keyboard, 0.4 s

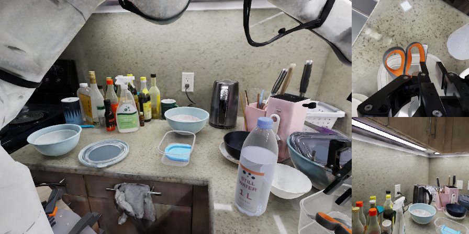R 306 260 270, -48 88 0, -32 -18 93, 18. Camera 400, 0 36 93, 100 0 0

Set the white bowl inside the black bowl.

> a1 r18 w47 k6 q11 l5
